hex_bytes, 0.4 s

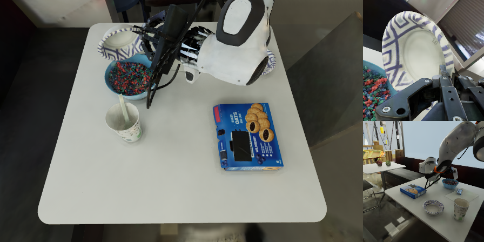R -120 387 474, -82 16 55, 34 -63 70, 7. Camera 580, 0 89 45, 100 0 0

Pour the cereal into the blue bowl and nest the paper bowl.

8037FF803800800800EA8
